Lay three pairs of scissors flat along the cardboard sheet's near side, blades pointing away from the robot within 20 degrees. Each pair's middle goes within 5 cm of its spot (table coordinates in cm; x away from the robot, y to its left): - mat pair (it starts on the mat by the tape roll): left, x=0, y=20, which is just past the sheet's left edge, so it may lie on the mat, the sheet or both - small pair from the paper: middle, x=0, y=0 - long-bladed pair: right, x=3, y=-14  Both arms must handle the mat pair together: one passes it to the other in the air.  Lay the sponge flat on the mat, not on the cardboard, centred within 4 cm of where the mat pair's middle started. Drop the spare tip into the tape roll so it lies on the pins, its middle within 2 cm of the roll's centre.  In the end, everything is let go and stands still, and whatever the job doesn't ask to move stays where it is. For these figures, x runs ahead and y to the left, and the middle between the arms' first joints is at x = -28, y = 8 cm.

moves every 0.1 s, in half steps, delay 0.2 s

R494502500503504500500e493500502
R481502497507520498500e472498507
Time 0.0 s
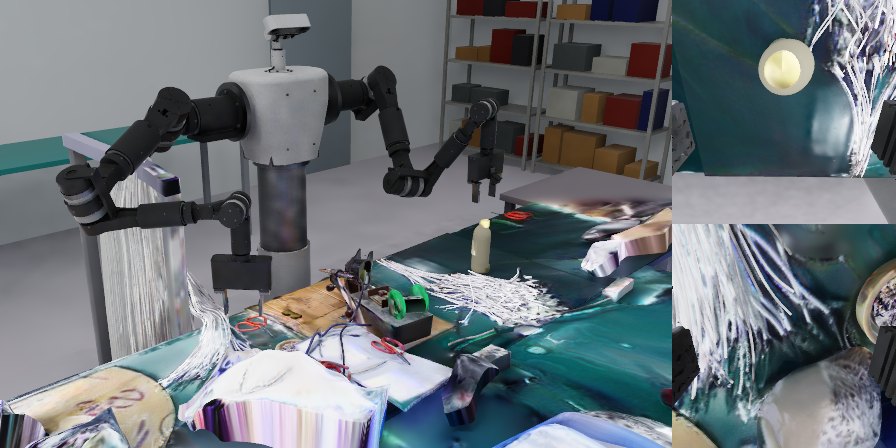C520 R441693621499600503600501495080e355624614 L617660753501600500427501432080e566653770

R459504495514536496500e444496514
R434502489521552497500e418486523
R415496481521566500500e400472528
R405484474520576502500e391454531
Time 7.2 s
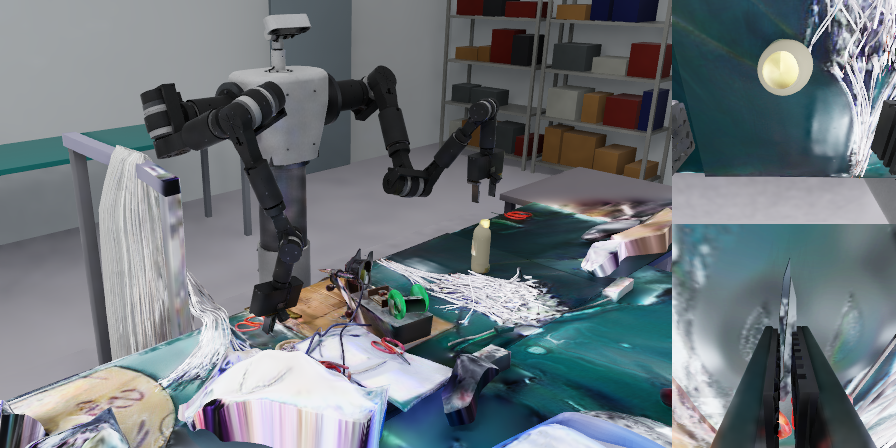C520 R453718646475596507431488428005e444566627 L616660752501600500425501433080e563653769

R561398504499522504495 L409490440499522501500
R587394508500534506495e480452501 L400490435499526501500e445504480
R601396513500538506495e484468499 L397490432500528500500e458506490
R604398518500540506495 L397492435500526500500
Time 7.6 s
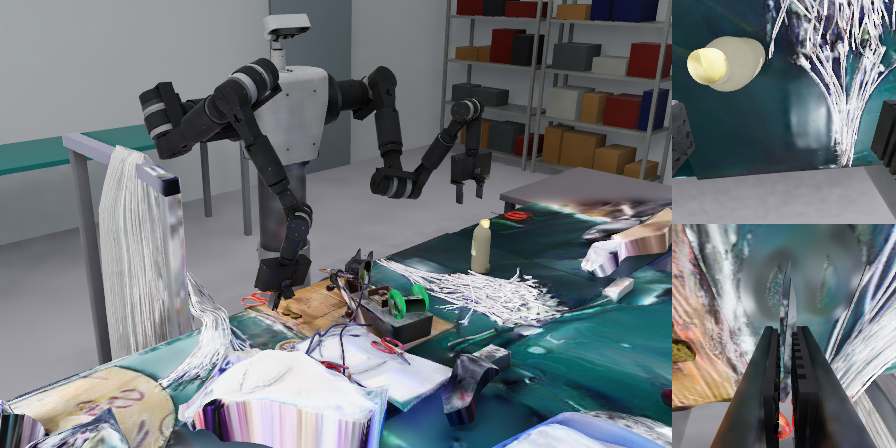C520 R462698648471595512421483440005e443555630 L599657740501600500416501446080e555654765

R612416534499540501495 L396494436500526500500
R616430547497540500495e524498521 L396496439500528500500
R615454566499538499495e531516520 L396500442500530500500
R619472580498538493495 L396504445501530499500
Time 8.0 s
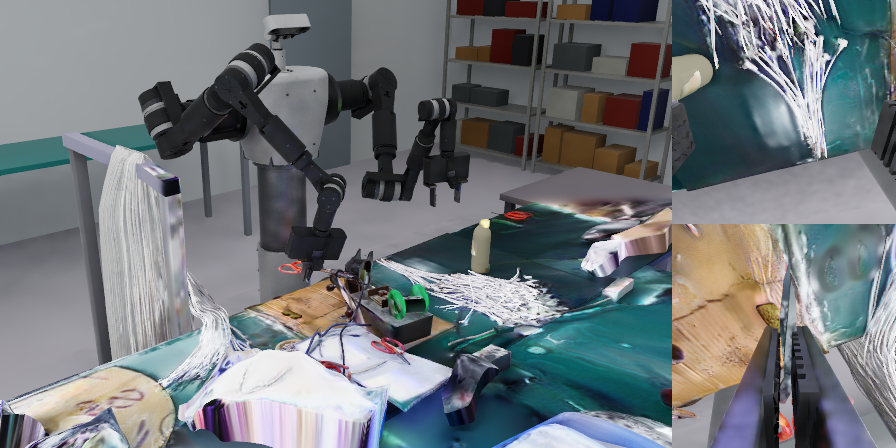C520 R484679655473594520407480469005e445550633 L577656727501600500408501462080e550655764

R611488589497536495495 L395510449501530499500
R608494589495534493495e553528542 L392512449501530501500
R604498585495532493495e546534536 L393516452501530501500e507492493
R597498587498530493495 L394518453501530499500
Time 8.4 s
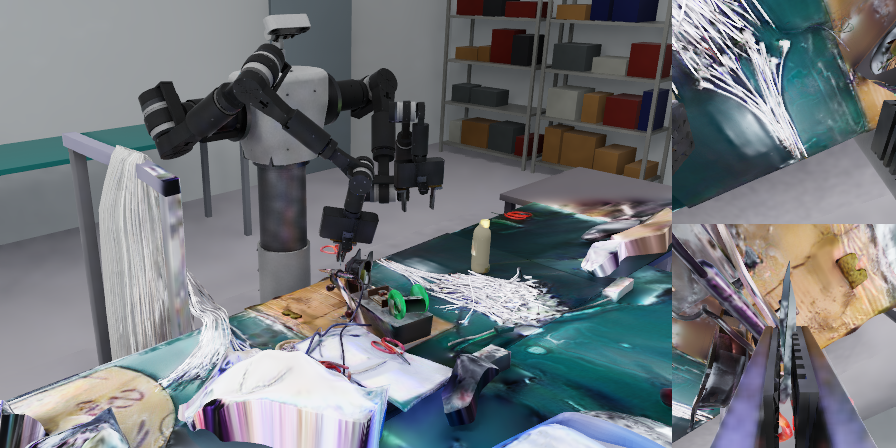C520 R508675671484596524401484498005e453553641 L554657716500600500402500483080e549655763

R570500563498520496495 L406516458500526497500
R543500542499510499495e522530514 L414514464500524500500e513478482
R521500519499506499495e505532488 L440508474501518499500e520478486
R508500512 L465504482500510497500
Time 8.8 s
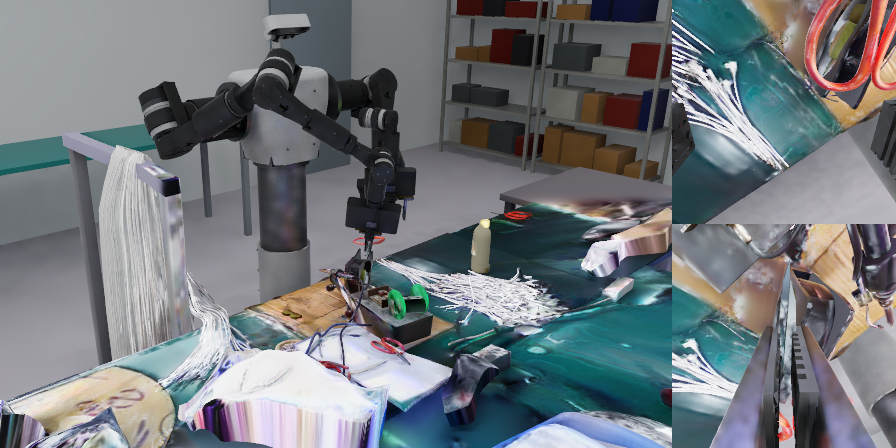C520 R524675684491597523402488514005e460557647 L533661706499600500400499503080e549653761

L485502492
Re498510493 L496500499e510494498
Re498510493 Le511496499
hold
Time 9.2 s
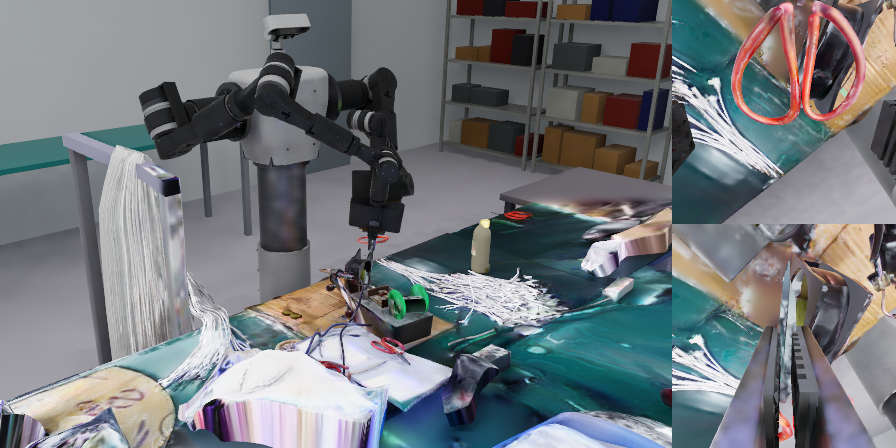C520 R524675685492597523402488515005e461560646 L528662704500600500400500507080e550651759

hold
hold
L496514499500498500460
L490528499499494499460
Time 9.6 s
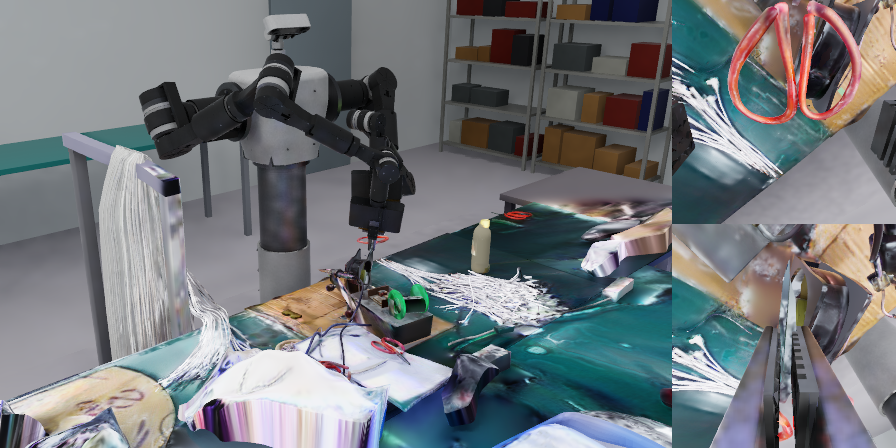C520 R525675685492597524402488515005e461561646 L528662704500600500400500507080e551651759

L489542501499492499473
L489550503500492497492e524516521
L495544503500496497495e531510517
L506536503
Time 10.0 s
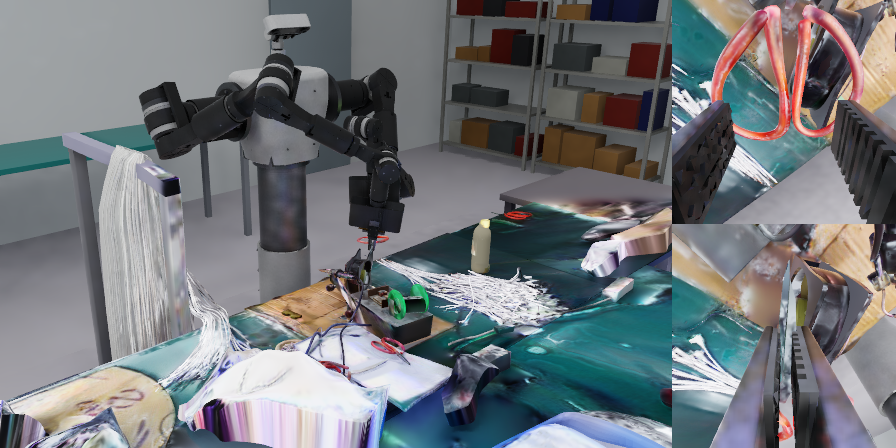C520 R525675685492597524402488515005e461561645 L526669704501600499400501501041e552653762

L501530501
L501526501
L501516501500500500461
L501506501500498500461
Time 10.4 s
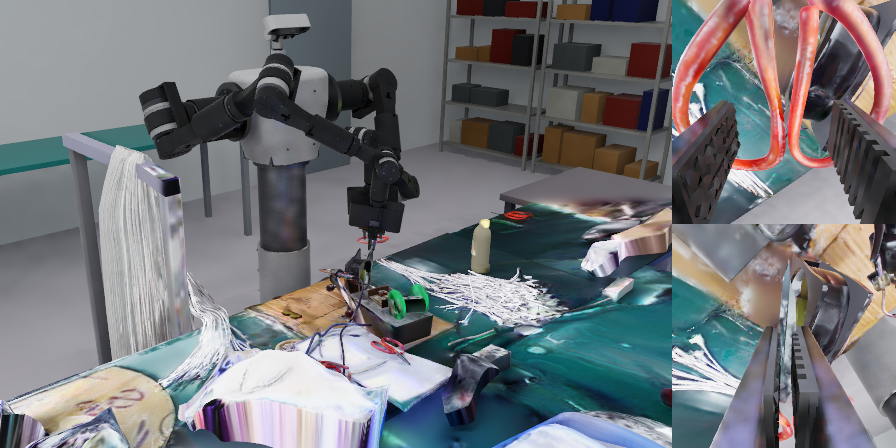C520 R525675686492597524402488515005e461561645 L526675704502600498400502501040e555655764

L500500500500500500477
L500500500500500500485
L499500501500500500485
L499500501501500501485
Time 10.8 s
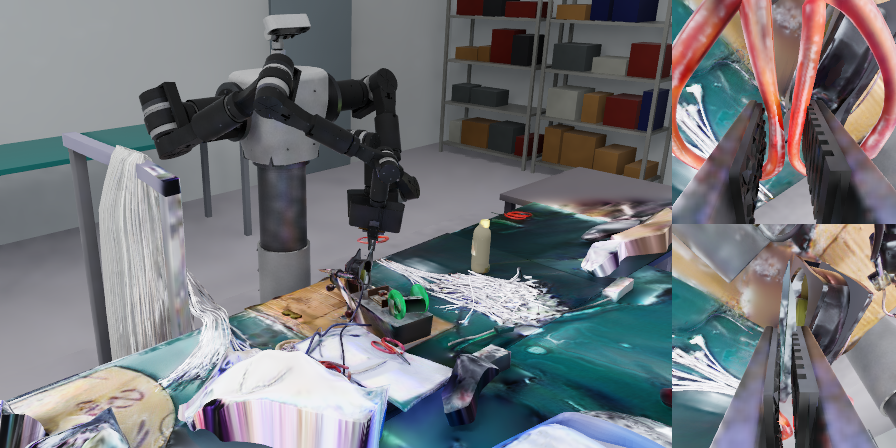C520 R525675685492597524402488515005e461561645 L526676704502600498400502501017e555656765

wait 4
R500500500500500500525
R500500500500500500525
R500500500500500500515
hold
hold
hold
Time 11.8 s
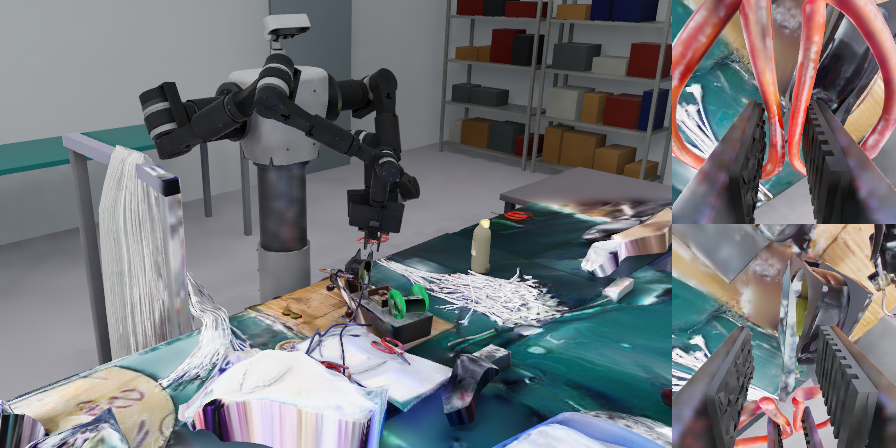C520 R525675685492597524402488515029e460561645 L526676704502600499400502501017e555656765

R501482496
R502462491
R483468480500490500500e474500466 L508504515504492501490
R464476471500482497500e462508447 L514508529509484502490
R427494461503468494500 L529514558519466506490
R395510449500456494500 L540520584526452507490e501534538
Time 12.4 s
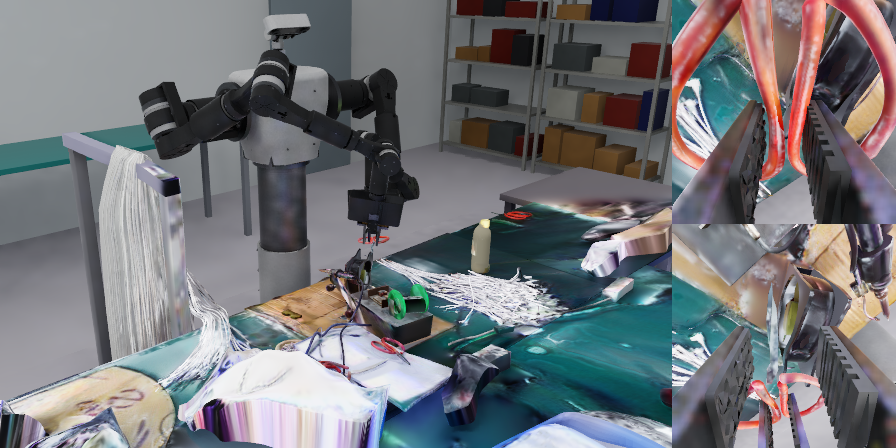C520 R522669681491597523401489509029e455559640 L527676706501600502400501496017e555658767

R378514439500450494500 L535534599528446511490e502546555
R375514436500448492500 L533544604528446511490
R377530443500448492500 L500568596519456509490
R377546451498446493500e427492453 L466586585510466507490
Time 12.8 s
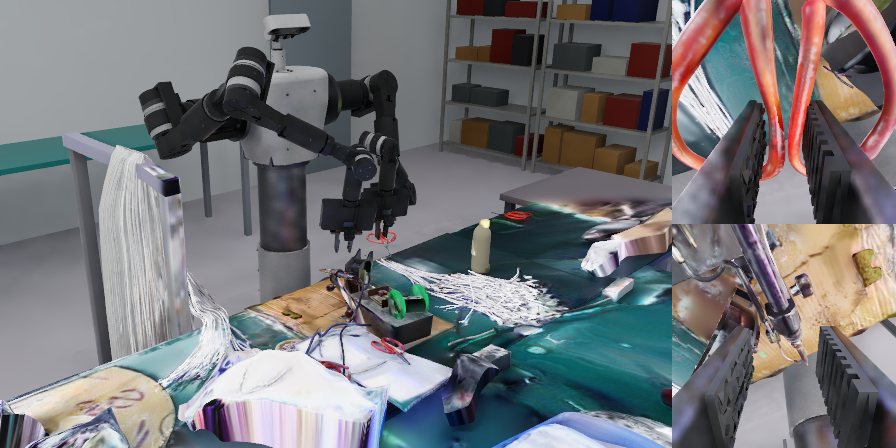C520 R497672670487597518405493471029e442558627 L535682726491598520409500458017e553666777

R397580477497452492530e465508474 L446596578506478505490e478562599
R413606498494458492530 L439598569503484503490e480554600
R434616516495462493515 L450596547495492493490
R448618526497468495500 L460590526487496488490
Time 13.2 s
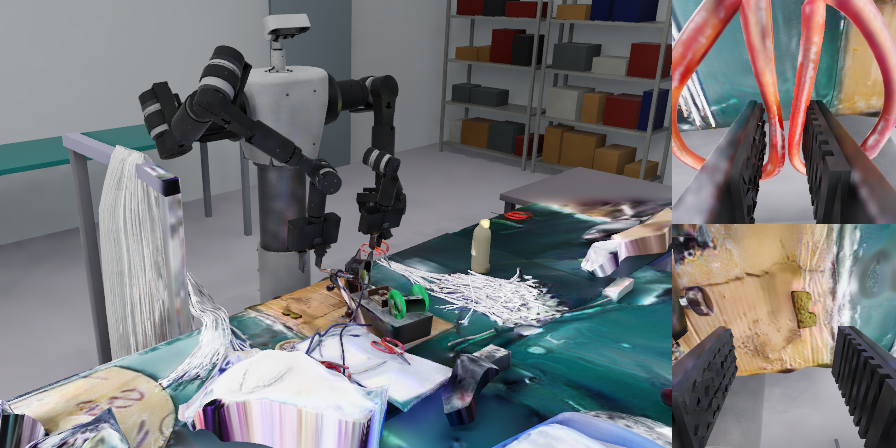C520 R477687664490599511421498439060e432560620 L527700741484596521420499441017e549678794

R463588523497478497500 L475574513485498487490
R473560518499486499500e543514527 L485560508488500486490e469522553
R486528509499494499500e531494525 L493542505489502488490e457518542
R490508499 L491530508493500493490
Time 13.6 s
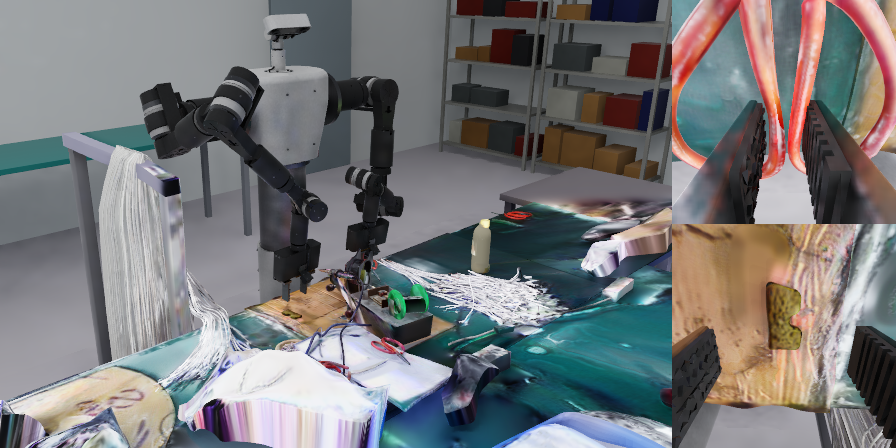C520 R469706669492599508433501426060e438568621 L522716743494599510421501439017e546684808

L493514505
L497504503e489502506
Le489502503
hold
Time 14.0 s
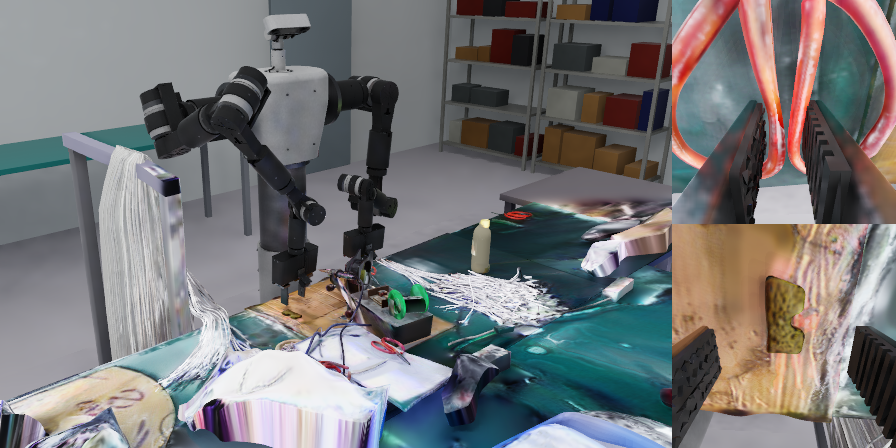C520 R469707669492599507434500425060e440567623 L520719743496600506421501439017e542686812

hold
hold
R496520504499498499492 L500500500500500500519
R491540508498498496492 L500500500500500500519
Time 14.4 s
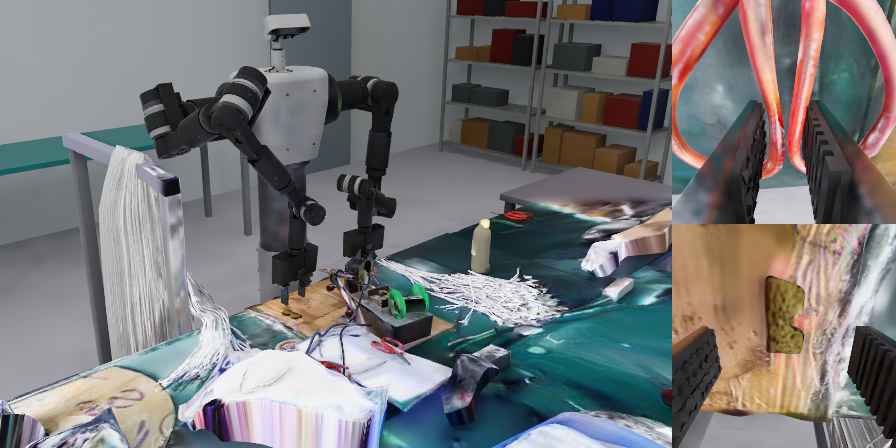C520 R469707669492599507434500425060e441568623 L520719743497600506421501439017e541686813

R489550509 L501486501503500503512e467502492
R488552511499500499500e540522530 L501470501507500507500e456498480
R492546506e539516532 L508442500518498519500
R494536500 L527422500525500526500
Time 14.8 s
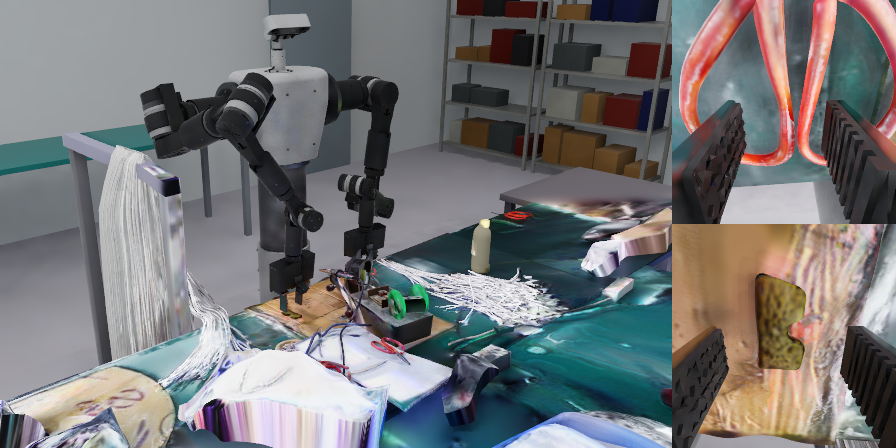C520 R467716670495600506434501425053e444572625 L521717744495599509421502439034e539685809

R499520501500500500460 L554408481521492522540
R499506501501500501460 L571404472515488516540
R500500500500500500463 L576418460503484503530e551462431
R500500500500500500471e511492512 L573436455493480493510e567468452
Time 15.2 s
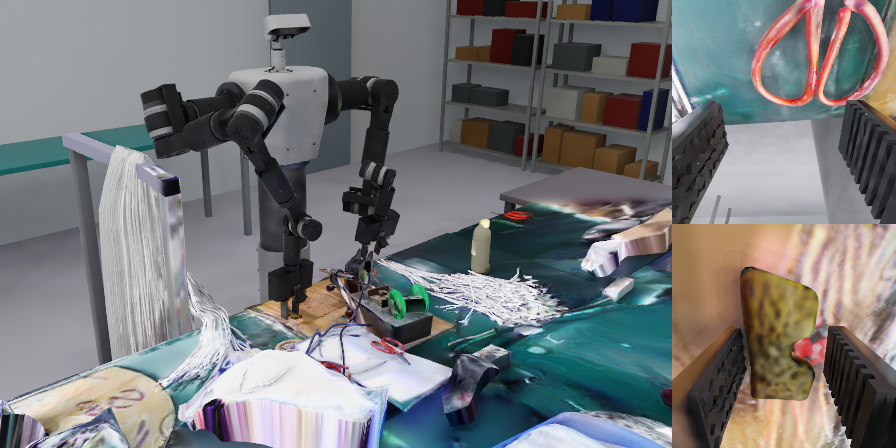C520 R466720670494600505435500424029e449574628 L530700744479594526423500437071e538680796

R499500501500498500472e512490514 L559458470492486491500
R499500499499498501472 L539472481495490493500
L518484489497496497500
L504496498e521496503
